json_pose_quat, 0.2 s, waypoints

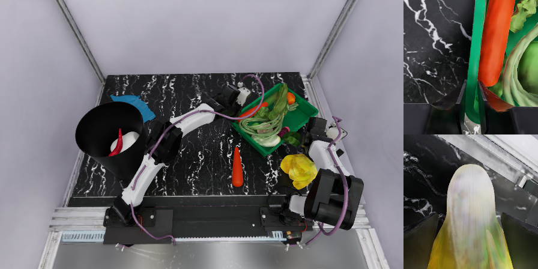R 219 -454 71, 20 -64 -74, -85 -49 18, 85. L 449 -136 60, 50 -53 -68, -71 -70 3, 16. Camera -183 8 936, 52 1 -86, 0 -100 -2
{"right": {"position": [0.219, -0.454, 0.071], "rotation": [0.249, 0.823, -0.441, 0.257], "gripper": 0.085}, "left": {"position": [0.449, -0.136, 0.060], "rotation": [0.165, 0.848, -0.350, 0.363], "gripper": 0.016}}

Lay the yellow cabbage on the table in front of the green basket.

{"right": {"position": [0.222, -0.455, 0.128], "rotation": [0.249, 0.821, -0.441, 0.263], "gripper": 0.086}, "left": {"position": [0.451, -0.136, 0.061], "rotation": [0.165, 0.847, -0.351, 0.363], "gripper": 0.000}}
